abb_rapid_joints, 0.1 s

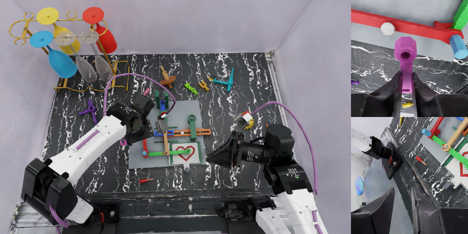R joints 5 49 38 -24 -65 21, 177 -129 234, 26 93 -27, 52 -37 -77, 24. L joints -33 102 79 -63 1 39, 275 148 99, 5 -5 -100, -95 -31 -3, 14. Camera 73 -3 839, 37 -2 -93, -2 -100 1
T_ROB_R: MoveAbsJ [4.9,49.3,38.3,-24.4,-64.7,20.5], vmax, fine, tool0;
T_ROB_R: g_MoveTo 24.5;
T_ROB_L: MoveAbsJ [-33.5,102.5,79.3,-62.8,1.0,38.7], vmax, fine, tool0;
T_ROB_L: g_MoveTo 13.6;

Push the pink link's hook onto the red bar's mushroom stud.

T_ROB_R: g_MoveTo 23.9;
T_ROB_L: MoveAbsJ [-39.7,106.1,83.9,-62.5,1.3,39.6], vmax, fine, tool0;
T_ROB_L: g_MoveTo 0.0;
